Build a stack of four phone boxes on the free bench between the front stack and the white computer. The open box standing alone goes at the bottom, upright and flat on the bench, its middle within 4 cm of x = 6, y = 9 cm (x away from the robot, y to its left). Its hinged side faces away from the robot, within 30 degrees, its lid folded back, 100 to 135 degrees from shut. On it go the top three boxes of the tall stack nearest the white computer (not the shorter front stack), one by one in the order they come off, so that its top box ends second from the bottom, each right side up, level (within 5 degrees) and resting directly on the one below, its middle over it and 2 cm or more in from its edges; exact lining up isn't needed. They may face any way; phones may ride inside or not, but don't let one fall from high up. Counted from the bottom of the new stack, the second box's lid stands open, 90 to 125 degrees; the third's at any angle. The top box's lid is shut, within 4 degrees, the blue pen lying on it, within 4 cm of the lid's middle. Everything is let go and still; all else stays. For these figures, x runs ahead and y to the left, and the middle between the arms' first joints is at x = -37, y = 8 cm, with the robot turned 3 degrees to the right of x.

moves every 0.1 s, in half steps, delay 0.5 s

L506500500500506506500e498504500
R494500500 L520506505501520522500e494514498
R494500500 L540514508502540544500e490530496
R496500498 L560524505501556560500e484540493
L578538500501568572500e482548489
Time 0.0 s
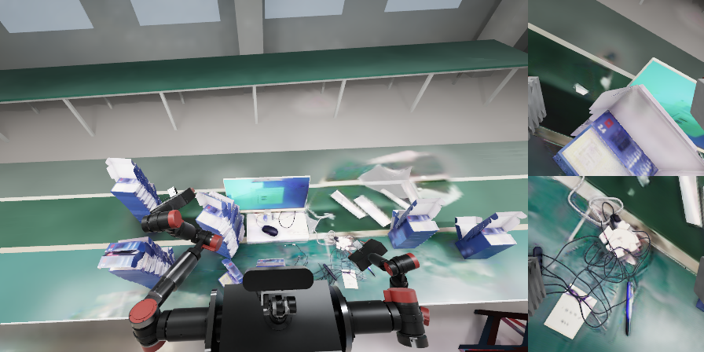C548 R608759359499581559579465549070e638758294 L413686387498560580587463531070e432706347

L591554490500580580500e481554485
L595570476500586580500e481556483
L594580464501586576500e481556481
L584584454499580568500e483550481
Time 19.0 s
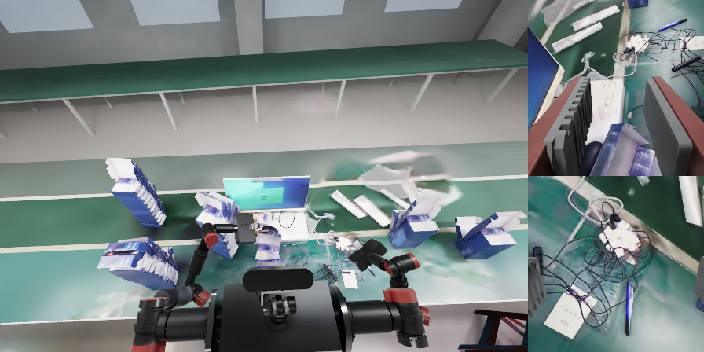C548 R608759359499581559579465549070e638758294 L500748379585546524516521404025e415759308

L482448457455482434500e501528382
L457446470451478430500e502520372
L433452483447474430500e502508364
L408464494445468431500e500496362
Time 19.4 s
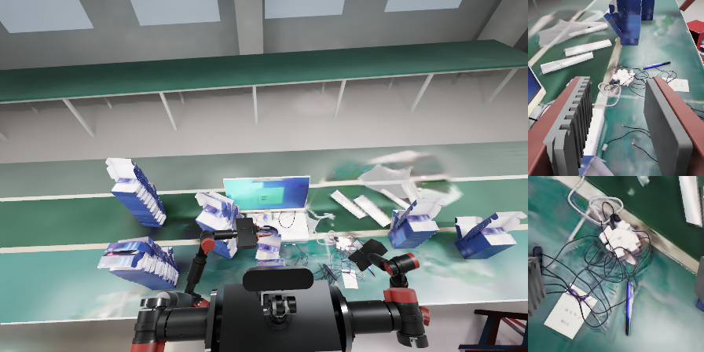C548 R608759359499581559579465549070e638758294 L504742370595521522523498403025e416764295

L388482501445466433500e500484362
L376502504447466438500e502472370
L374518504448466444500e501464380
L378532499452468450500e501458394
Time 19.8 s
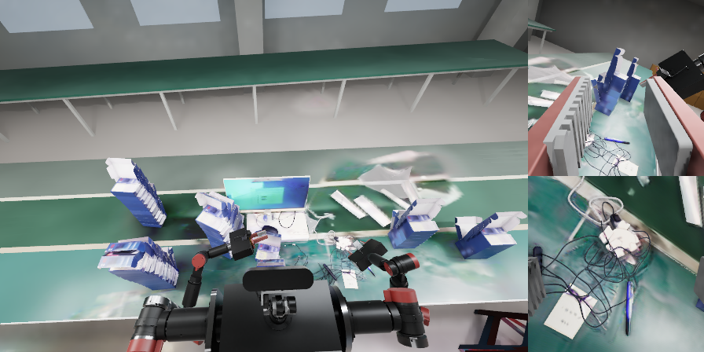C548 R608759359499581559579465549070e638758294 L495730363591481537524451416025e416768270

L390538493458470458500e500458408
L410538490463476468500e501460428
L434534489475482477500e500470450
L462522492487490487500e499482472
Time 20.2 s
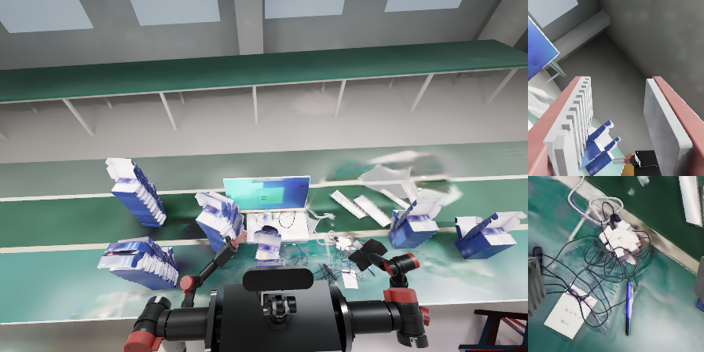C548 R608759359499581559579465549070e638758294 L469729364562465570509414449025e416764243

L486508497494498496500e500494490
hold
hold
hold
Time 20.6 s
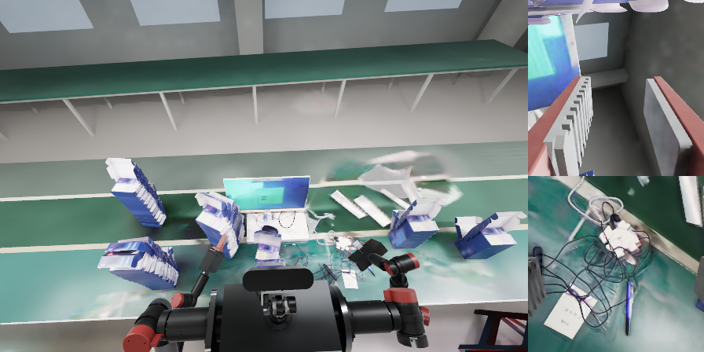C548 R608759359499581559579465549070e638758294 L449736362539472588492404473025e416757227

hold
L504498510500500500493
L507498522500498500493
L507498524500500500487
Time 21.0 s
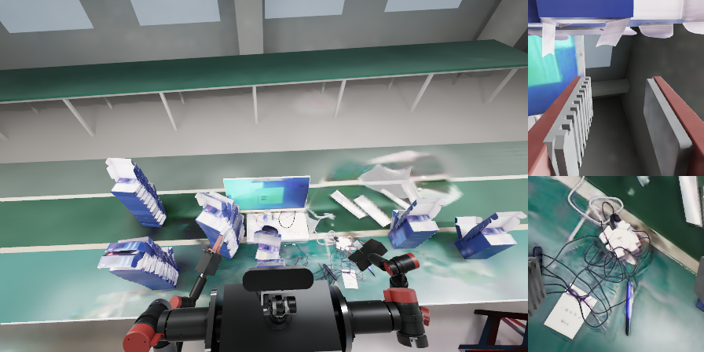C548 R608759359499581559579465549070e638758294 L447737362538474589490404476025e416756225

L507500524500500500488
L507500526500500500492
L507498524500500500494
L507498524
L507498526
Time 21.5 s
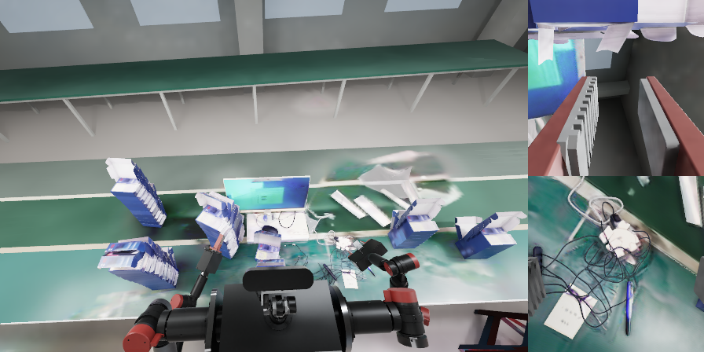C548 R608759359499581559579465549070e638758294 L448737365537474589490403476012e414757228

L505498524
L499498524
L493498526
L493498520
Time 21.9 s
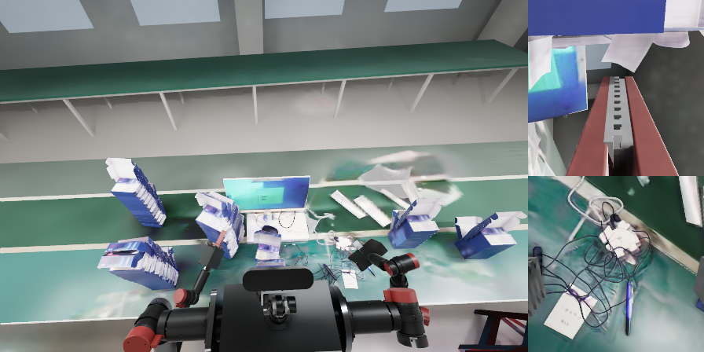C548 R608759359499581559579465549070e638758294 L449737371537474589490403476000e410760234

L487500515
L481500515
L479500513
L480500509
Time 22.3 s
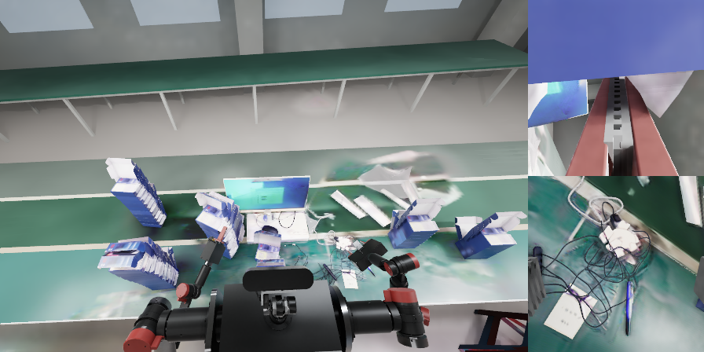C548 R608759359499581559579465549070e638758294 L449737376537474589490403476000e406763240

L480500509
L479500511
L486498495
L491500478
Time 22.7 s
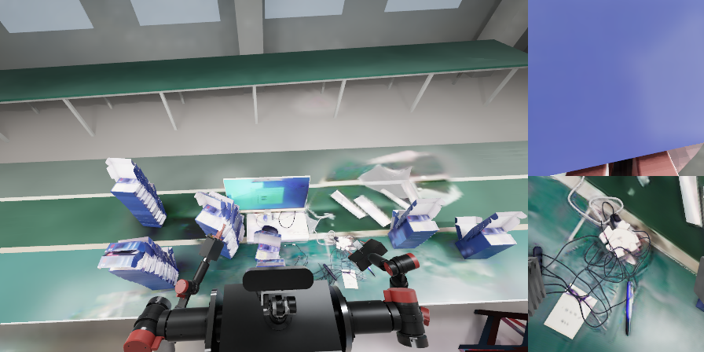C548 R608759359499581559579465549070e638758294 L446737379537474589491403476000e403764244

L493502476
L493502476
L491502476
L491504478
